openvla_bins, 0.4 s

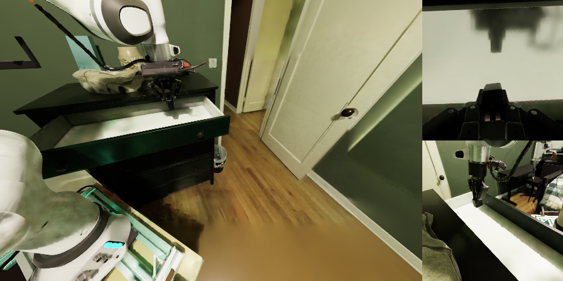R -189 -178 539, -4 65 76, 95 -21 24, 26. Camera 610, -1 -77 -64

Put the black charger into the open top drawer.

127 159 150 128 128 128 0
